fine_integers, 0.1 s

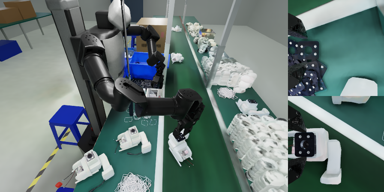R 493 -321 128, -9 1 -100, 83 55 -7, 53. L 318 273 32, -13 17 -98, -96 23 17, 53. Camera 347 -840 819, -10 78 -62, 99 13 0
49259,-32113,12834,-14493,-26934,560,5311,31838,27302,3247,-19185,24643,3364,5270

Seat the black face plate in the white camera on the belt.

49154,-32038,12547,-14446,-26933,557,4624,31821,27414,2748,-19204,24630,3347,5278
